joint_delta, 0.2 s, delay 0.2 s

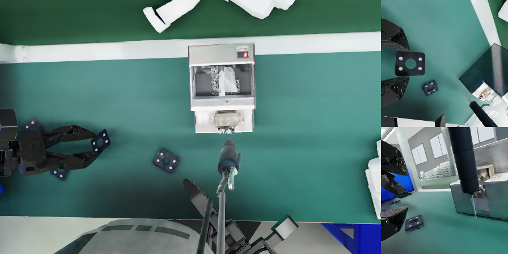R joints 71 -19 9 -120 -84 16 31, 89 -51 102, 74 62 -27, -34 0 -94, 56. L joints 41 47 8 -130 27 45 -51, 167 172 63, 1 -76 -65, -73 -45 52, 44. Camera 316 -147 853, -14 12 -98, -2 -99 -11

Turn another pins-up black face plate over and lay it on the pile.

R500498502500499497499501 L550337549500651624534489
